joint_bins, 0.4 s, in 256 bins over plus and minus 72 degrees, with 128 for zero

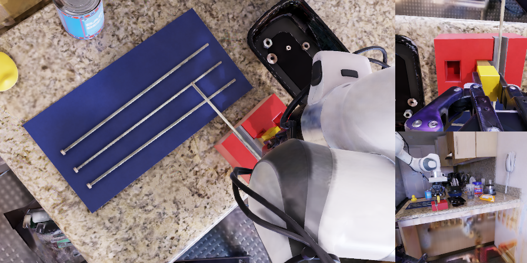R joints -11 -7 5 -127 3 120 -49, 506 -49 105, 0 1 -100, -66 76 1, 23. Camera 455 200 708, 10 -19 -98, -2 -98 19

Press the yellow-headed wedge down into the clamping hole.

128 127 129 122 125 136 131 0
